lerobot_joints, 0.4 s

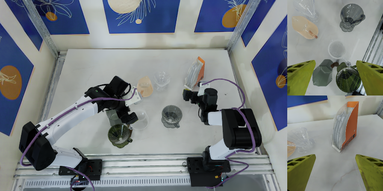R joints 0 88 21 40 -7 6, 383 -287 81, 89 11 -44, 6 -99 -13, 93. L joints -41 79 66 -50 11 22, 226 61 174, 20 -45 -87, -91 -41 0, 93. Camera -170 3 967, 51 -1 -86, -2 -100 -1
{"right_j1.pos": 0.1, "right_j2.pos": 87.8, "right_j3.pos": 21.5, "right_j4.pos": 40.4, "right_j5.pos": -6.6, "right_j6.pos": 5.9, "right_grip.pos": 100, "left_j1.pos": -41.3, "left_j2.pos": 79.2, "left_j3.pos": 65.9, "left_j4.pos": -49.7, "left_j5.pos": 11.4, "left_j6.pos": 22.5, "left_grip.pos": 100}

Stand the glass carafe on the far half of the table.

{"right_j1.pos": 0.1, "right_j2.pos": 87.8, "right_j3.pos": 21.5, "right_j4.pos": 40.4, "right_j5.pos": -6.6, "right_j6.pos": 5.9, "right_grip.pos": 100, "left_j1.pos": -42.7, "left_j2.pos": 81.6, "left_j3.pos": 63.6, "left_j4.pos": -45.6, "left_j5.pos": 11.0, "left_j6.pos": 21.9, "left_grip.pos": 100}
